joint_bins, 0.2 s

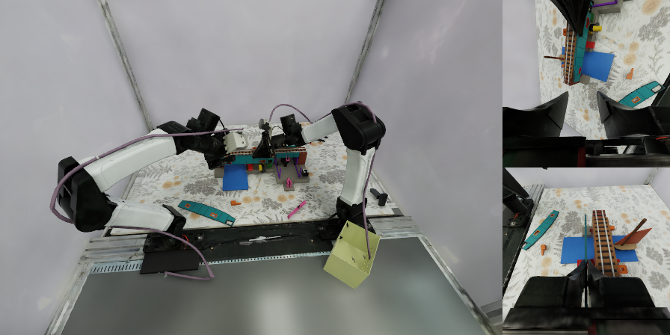R joints 25 104 56 13 -59 -30, 320 0 120, 2 96 -28, 100 -2 -1, 5. L joints -43 57 53 -40 0 45, 226 132 200, 53 -48 -70, -84 -17 -51, 62. Camera -381 67 707, 73 -6 -69, -8 -100 0

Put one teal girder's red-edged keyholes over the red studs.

128 128 128 127 129 127 0 124 125 127 120 127 154 185
